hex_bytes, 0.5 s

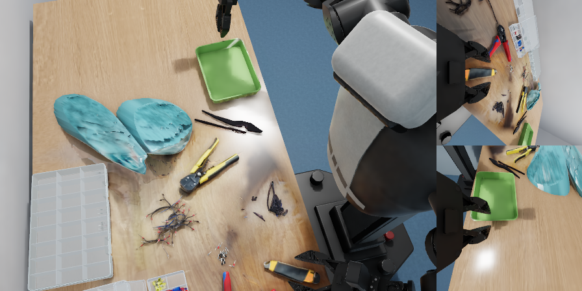R 10 1028 968, -13 94 -31, -25 28 93, 35. L 199 1044 156, -80 52 31, 36 0 93, 60. Camera 1102, 0 89 45, 100 0 0

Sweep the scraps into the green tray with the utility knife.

813829A5F800800800A1D6758229208008008005A0
